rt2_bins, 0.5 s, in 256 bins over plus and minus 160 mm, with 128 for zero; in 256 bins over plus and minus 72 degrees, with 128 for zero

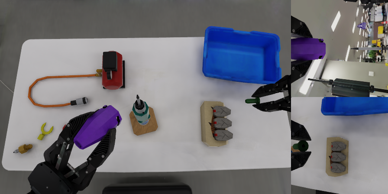R 451 -334 268, 5 33 -94, -100 3 -5, 23. L 353 84 483, 75 -61 26, 64 77 0, 44. Camera 302 -1 849, 27 1 -96, 0 -100 -1

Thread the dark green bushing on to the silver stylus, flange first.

0 125 196 196 179 125 134 227 128 128 128 128 128 128 174
